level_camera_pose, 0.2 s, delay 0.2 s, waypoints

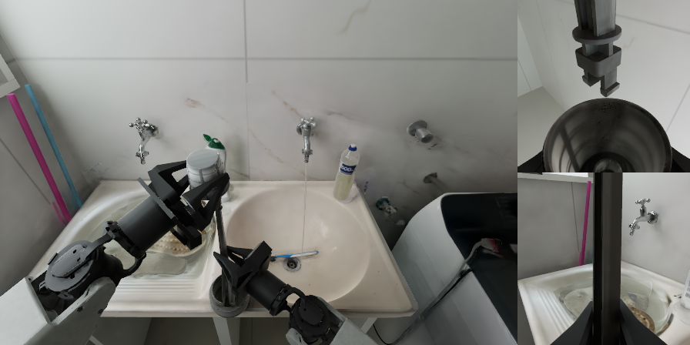R -78 478 301, -80 -10 60, 60 4 80, 18. L -75 259 308, 70 -26 67, -69 0 72, 60. Base. Head 0 40. Camera 679, 0 65 76, 100 0 0
R480620325420490560560504580018 L481565327570474567431500572060 B500500500 E500500

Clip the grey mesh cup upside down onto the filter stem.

R480619325420490559559505580011 L483567327570474567431500572053 B499500500
